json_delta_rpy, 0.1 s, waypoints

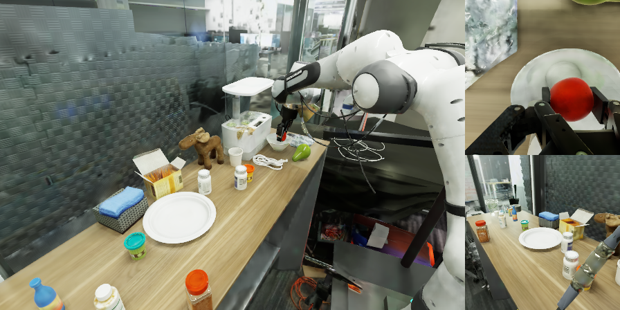R 519 -561 67, 18 -10 -98, 15 99 -7, 40. Camera 301 429 530, 37 -79 -49, -90 -43 0

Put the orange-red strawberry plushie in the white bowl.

{"arm": {"position": {"x": 3.9, "y": -2.5, "z": -10.3}, "rotation": {"roll": -1.0, "pitch": -0.2, "yaw": -0.4}, "grip": 0.01}}
